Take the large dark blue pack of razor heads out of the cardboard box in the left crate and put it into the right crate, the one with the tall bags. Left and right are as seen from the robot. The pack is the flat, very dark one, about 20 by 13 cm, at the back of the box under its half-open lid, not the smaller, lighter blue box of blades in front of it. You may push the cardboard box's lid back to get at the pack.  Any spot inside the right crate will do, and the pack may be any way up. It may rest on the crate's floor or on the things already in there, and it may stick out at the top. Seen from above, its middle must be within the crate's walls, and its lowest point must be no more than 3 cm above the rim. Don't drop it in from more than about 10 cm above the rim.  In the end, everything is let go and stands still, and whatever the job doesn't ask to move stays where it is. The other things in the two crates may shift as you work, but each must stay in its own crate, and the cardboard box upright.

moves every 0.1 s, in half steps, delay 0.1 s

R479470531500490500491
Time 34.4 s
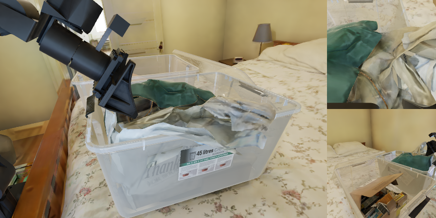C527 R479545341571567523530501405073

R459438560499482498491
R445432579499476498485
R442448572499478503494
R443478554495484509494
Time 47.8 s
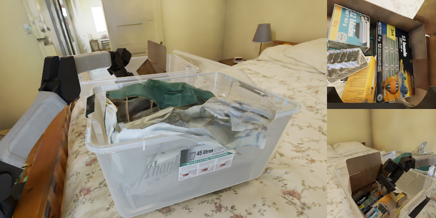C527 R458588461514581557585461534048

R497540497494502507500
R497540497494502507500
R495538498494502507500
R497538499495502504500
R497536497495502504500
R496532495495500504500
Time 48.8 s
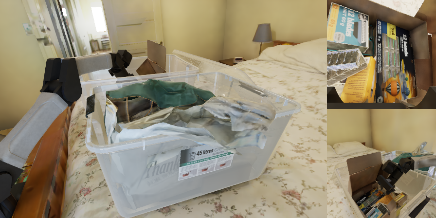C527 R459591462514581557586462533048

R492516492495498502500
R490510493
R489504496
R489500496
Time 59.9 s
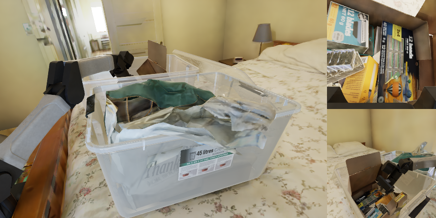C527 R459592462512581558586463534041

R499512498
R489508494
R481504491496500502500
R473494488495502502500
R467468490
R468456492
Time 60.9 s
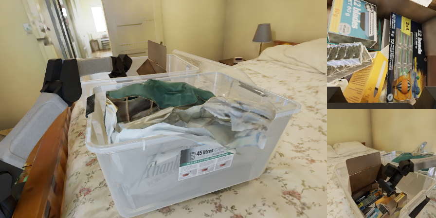C527 R457595460513584553587464535041

R532464514511502491500
R527464516511500491500
R529474516511500491500
R527496508506500493500
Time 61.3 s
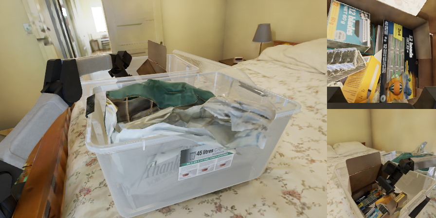C527 R459591462515581557585460534041

R528508503504500494500
R525514502
R521518502
R517518503
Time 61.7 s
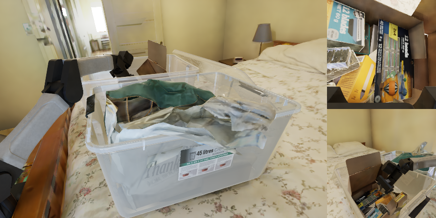C527 R461592462517580558585458533041

R514520502
R512520503
R511516500
R512508501
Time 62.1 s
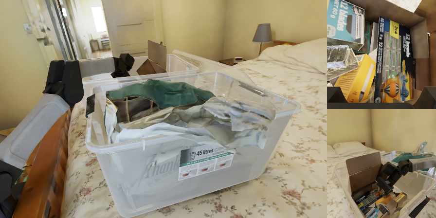C527 R462594463517580558584458533041

R509502500
R510498502
R509500500
R509498500
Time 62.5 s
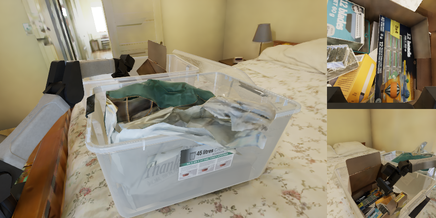C527 R462595463517580558584458533041

R509498500
R506498499
hold
hold
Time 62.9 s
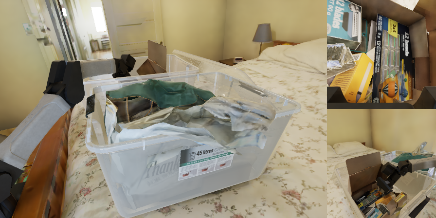C527 R464595463518579559584457533041

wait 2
R496506502497500499500
R496512502496498495500
R495516502495498494500
R496516502496498495500
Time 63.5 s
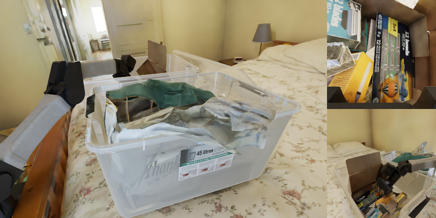C527 R464596462519580558584456533041

R498518501
R496516502
R496514502
R496506502
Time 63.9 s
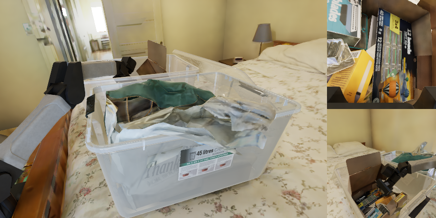C527 R465598462519580557583456534041

R496506502
R496508502
R496508502
R496508502
R496506502
R496506502
R496506502
R496504500
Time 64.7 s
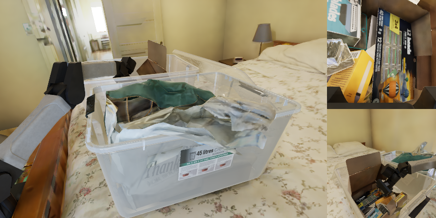C527 R465598462520580557583455534041

R497504499
R496504500
R496504500
R497504499
R497504499
R497504499
R497504499
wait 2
R503500503498496496500
R510498507499492494500
R515496509500490491496
R517496510502488490500
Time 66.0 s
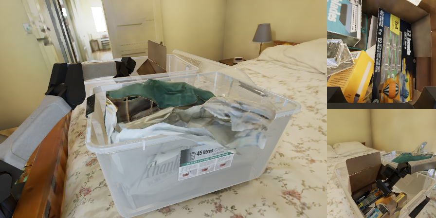C527 R465598463520579557581454535041

R516496506503492492500
R518490507504494489500
R521484508505498487500
R523478507503502483500
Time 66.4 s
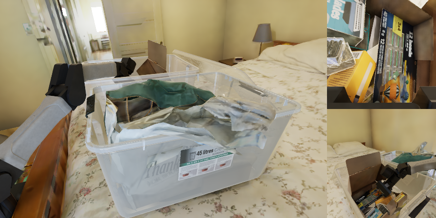C527 R465598464520579557578452539036

R523474507502504479500
R525474506503506481500
R525476506504506485500
R525476506507504490500
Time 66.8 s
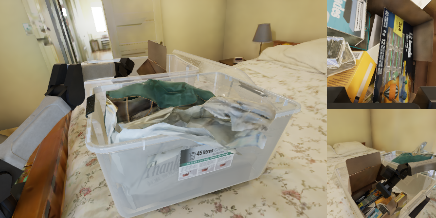C527 R465598464524579556576449540036

R524476505506504493500
R522476505506504493500
R520478506506504493500
R514482502504502494500
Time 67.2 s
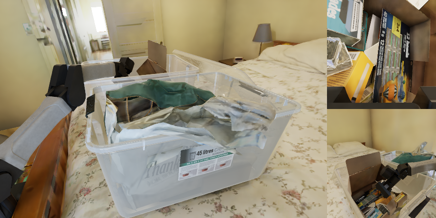C527 R466597465526578557575447539036

R510486502
R506486504
R503488503
R503490501
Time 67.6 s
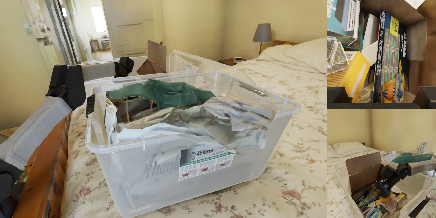C527 R467596465528577557574445539036

R501490502
R500492500
R499494498
R499494498
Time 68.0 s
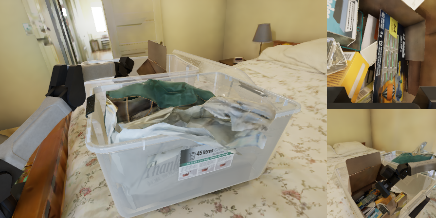C527 R467596465528577558574444538036

R499494498
R499494498
R499496498
R499494498
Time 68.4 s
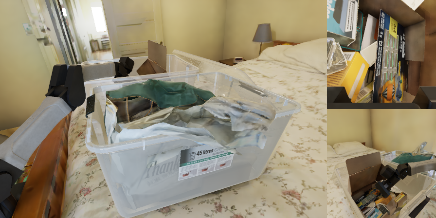C527 R467596465528577558574444538036

R499494498
R500494500
R500494500
R500494500
R507492501502500499500
R512488503504498498500
R512488503
R518484505505498498500
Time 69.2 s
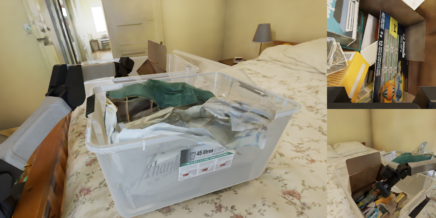C527 R467596465528577558573444539036

R525480506508500494500
R530476509509500491500
R535472511511500491500
R530474509511500491500
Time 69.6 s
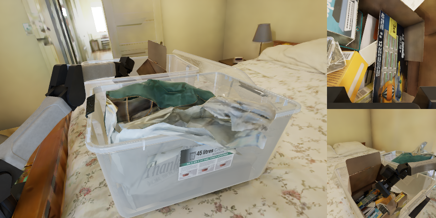C527 R468596466528576558573443539036

R526478508510500493500
R518480507508500494500
R517482508507500497500
R514482507507500497500
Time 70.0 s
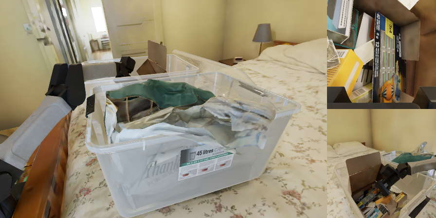C527 R470595466529575559571441538036

R514482507507500497500
R514482507507502497500
R512486503
R506488504
